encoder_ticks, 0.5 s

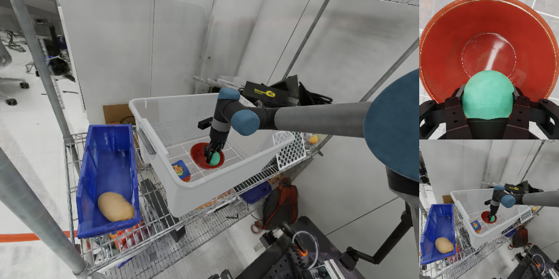R joints -193 -42 78 -117 -91 -31, 710 -35 62, -14 1 -99, 30 -95 -6, 49. Camera 370 371 571, 55 -56 -62, -53 -81 26
-152,1570,2930,714,1012,1694,49

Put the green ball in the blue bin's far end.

-144,1565,2919,727,1011,1688,9
